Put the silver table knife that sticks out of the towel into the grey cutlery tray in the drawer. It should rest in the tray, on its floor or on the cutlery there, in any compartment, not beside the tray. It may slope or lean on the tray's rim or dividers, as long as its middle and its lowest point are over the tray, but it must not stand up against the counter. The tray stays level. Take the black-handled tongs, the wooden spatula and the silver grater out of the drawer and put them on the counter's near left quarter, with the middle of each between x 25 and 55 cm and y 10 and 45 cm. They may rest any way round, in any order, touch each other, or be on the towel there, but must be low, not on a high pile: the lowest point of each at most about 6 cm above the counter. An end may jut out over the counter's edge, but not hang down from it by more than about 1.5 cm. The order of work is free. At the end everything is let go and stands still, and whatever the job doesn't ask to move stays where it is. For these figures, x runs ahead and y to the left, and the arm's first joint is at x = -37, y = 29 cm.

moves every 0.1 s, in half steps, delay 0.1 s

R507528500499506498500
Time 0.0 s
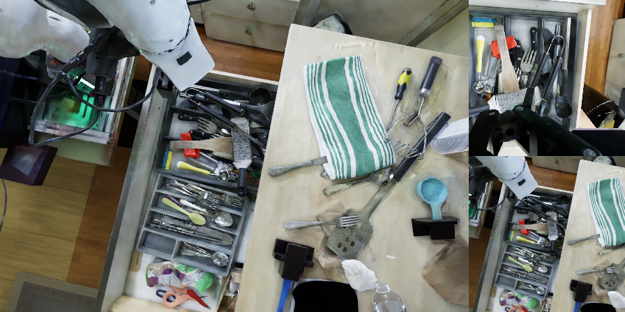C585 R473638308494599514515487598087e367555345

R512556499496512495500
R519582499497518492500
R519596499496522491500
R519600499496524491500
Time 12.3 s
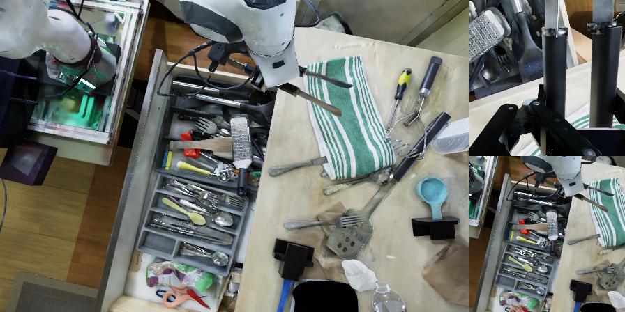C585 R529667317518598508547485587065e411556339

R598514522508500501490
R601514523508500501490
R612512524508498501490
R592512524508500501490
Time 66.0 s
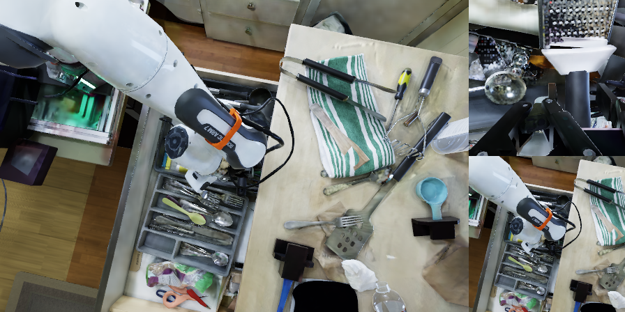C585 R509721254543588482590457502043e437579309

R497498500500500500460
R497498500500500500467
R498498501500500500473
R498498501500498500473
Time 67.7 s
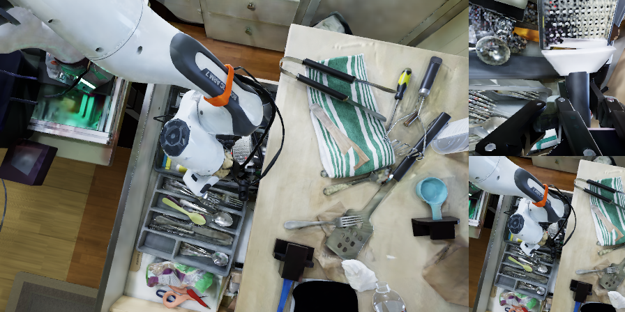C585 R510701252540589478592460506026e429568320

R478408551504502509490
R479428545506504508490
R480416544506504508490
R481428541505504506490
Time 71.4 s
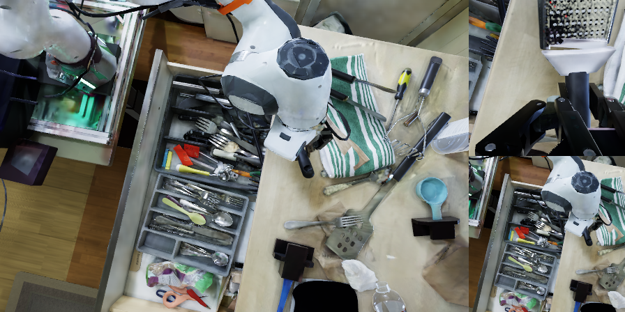C585 R545674266521594472596485521026e435568336

R535540497
R530538498
R528536497
R528538497
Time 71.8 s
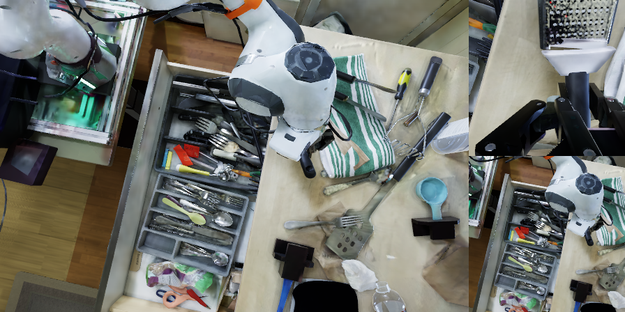C585 R546677265520594471597486522026e438570336

R528542497
R528542497
R528538497502498496519
R529532496502498496519
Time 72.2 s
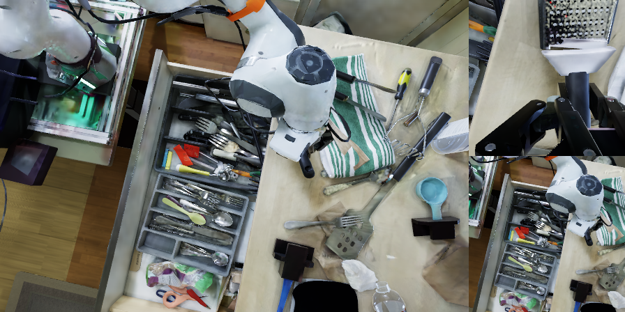C585 R546680266519594472597487522026e439571336

R529526496504498495519
R526526495504498495512
R525528497
R523530498
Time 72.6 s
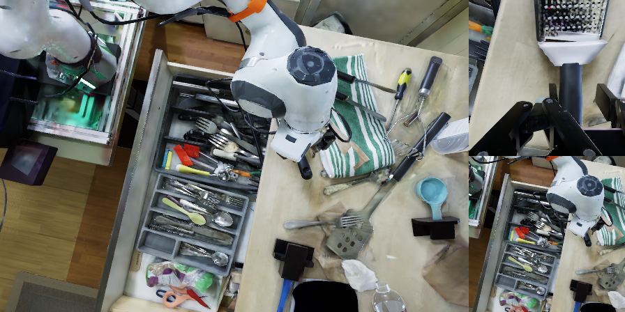C585 R547680266520594472597486521045e440572336

R522526496
R516520495
R509510496
R504500499
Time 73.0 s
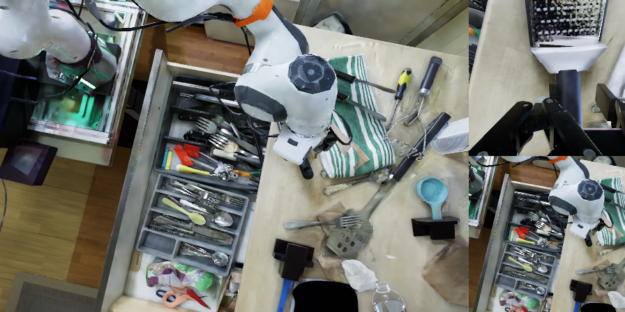C585 R549684265521594473596485522045e442574335

R501494502
R500492503
R497494502
R495496504
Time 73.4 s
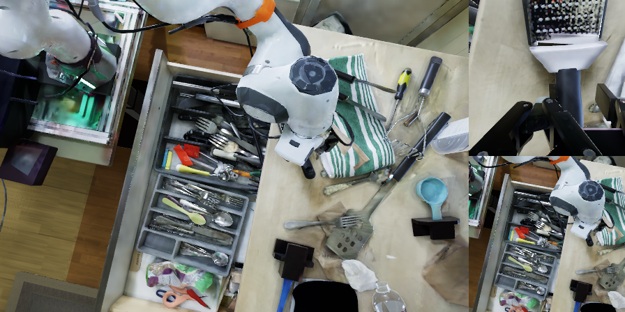C585 R550683265521594473596485523045e442574335

R494498502
R494498502
R494498502
R494498502
R494498502
R492474509
R489452515
R480418527501500502509
R470394537500500503509
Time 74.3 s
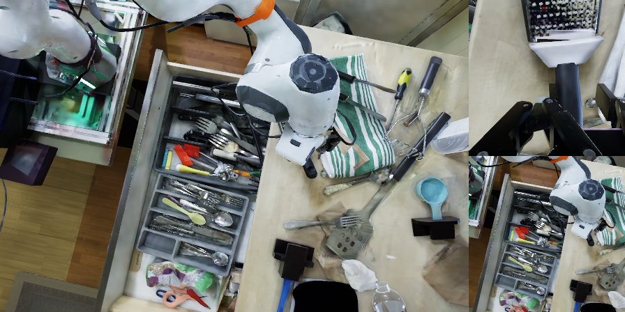C585 R551679265523594473596483522048e439572335

R455380543498500504525
R442378545499502506519
R435392543499504506529
R434408538499506506520
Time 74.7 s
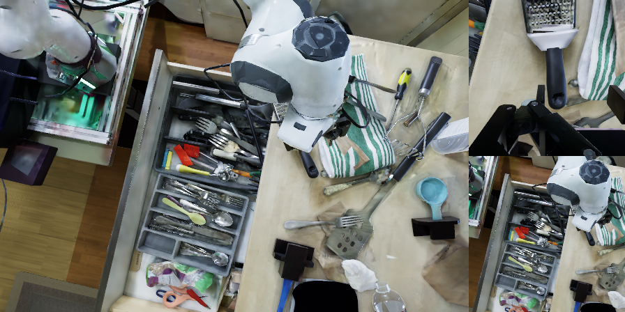C585 R548660271524594474595483525076e430565337

R447446526499506506511
R459478515499506506500
R472500506496506505500
R477510499496506505500
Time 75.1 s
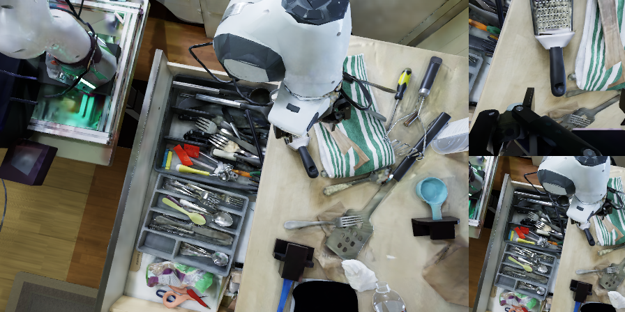C585 R543652275524594475595482524087e422561337

R483510497496506505500
R486506498495504504500
R489502498497504502500
R493500500
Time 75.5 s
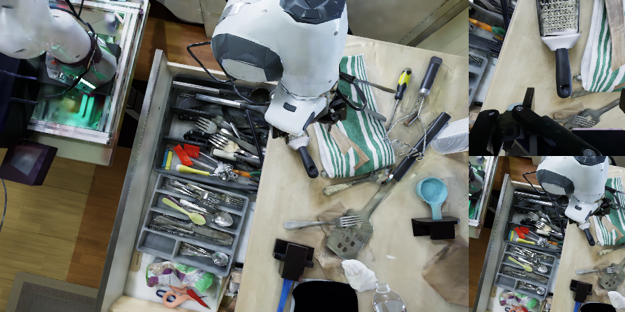C585 R542653274522594473596484523087e422560338

R496498501
R497498500
hold
hold
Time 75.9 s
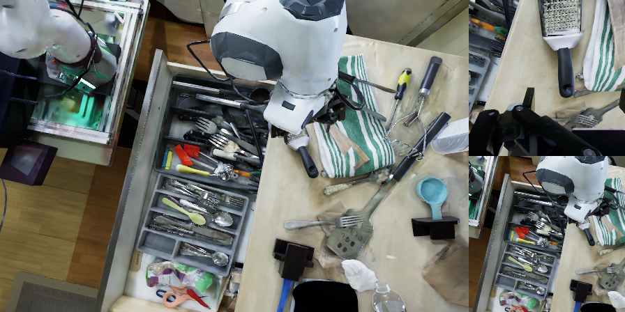C585 R541653274521594473596484522087e422560338

hold
hold
hold
hold
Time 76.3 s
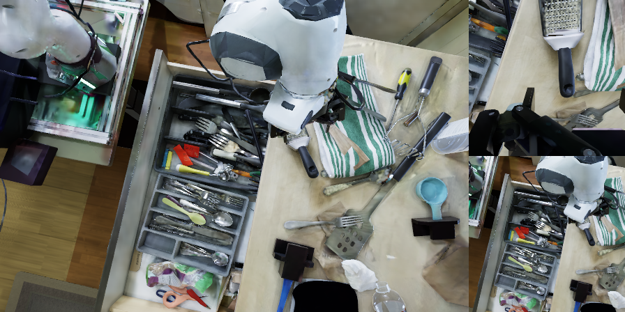C585 R541653274521594473596484522087e422560338

hold
hold
hold
hold
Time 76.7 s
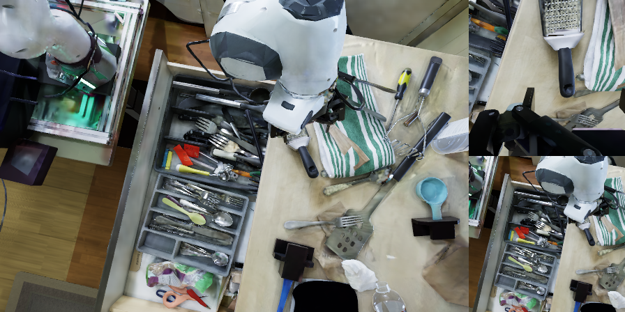C585 R541653274521594473596484522087e422560338

hold
hold
hold
hold
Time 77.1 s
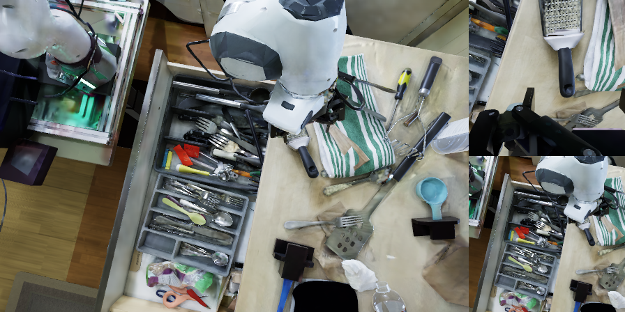C585 R541653274521594473596484522087e422560338

done
